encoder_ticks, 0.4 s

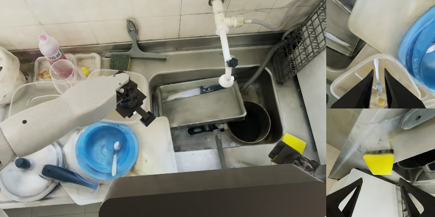R joints 45 -17 -13 133 110 39 64, 253 -404 82, 35 -37 -86, 66 75 -6, 89. L joints 52 47 -83 -105 -27 12 77, 457 128 76, -3 0 -100, -67 74 2, 25. Camera 155 38 1012, 30 -2 -95, -7 -100 0
2560,1857,1900,3562,3305,2497,2775,89,2637,2580,1105,852,1738,2184,2925,25

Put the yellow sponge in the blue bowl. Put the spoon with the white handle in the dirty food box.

2560,1857,1900,3562,3305,2497,2775,89,2676,2646,1122,765,1821,2028,2989,25
